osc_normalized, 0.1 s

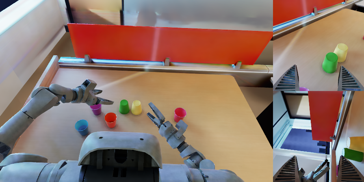R 473 -100 201, 77 63 11, 14 0 -99, 107. L 584 164 163, 54 -53 -66, -71 -70 -2, 107. Camera -84 -17 959, 68 0 -74, 3 -100 3

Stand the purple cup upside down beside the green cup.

[0.000, 0.000, 0.000, 0.000, 0.000, 0.000, -0.80, -0.055, 0.150, 0.010, -0.013, -0.004, 0.103, -0.80]
